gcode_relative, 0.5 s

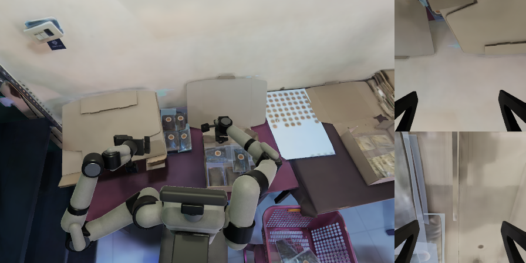R 514 -109 79, 0 -1 -100, 99 12 0, 89. L 281 252 415, 79 -3 -61, 0 100 -4, 89. Camera -181 -17 1263, 51 3 -86, 7 -100 1

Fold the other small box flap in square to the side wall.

T1 G91 G1 X8.4 Y-28.9 Z0.2 A0.6 B-0.2 C0.7 S90.0
T2 G91 G1 X0.0 Y0.0 Z0.0 A0.0 B0.0 C0.0 S89.7
